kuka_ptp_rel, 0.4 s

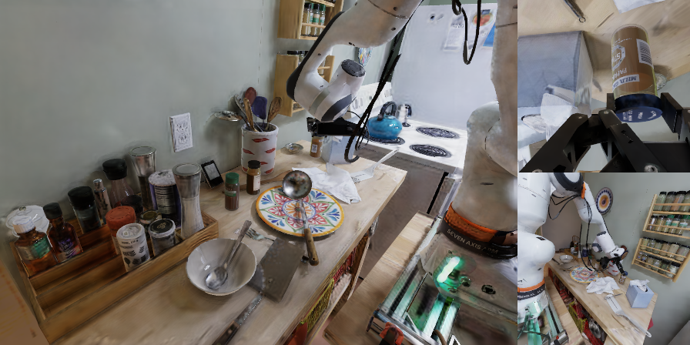R joints 29 15 -30 -137 86 200 -47, 530 -195 152, 47 -44 -76, 68 73 -1, 49. Camera 28 646 459, 62 -63 -46, -69 -72 5

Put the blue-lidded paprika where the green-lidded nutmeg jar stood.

PTP_REL {A1 -8.57, A2 -11.58, A3 8.28, A4 4.66, A5 20.21, A6 7.95, A7 -33.73}
GRIP(9.2)
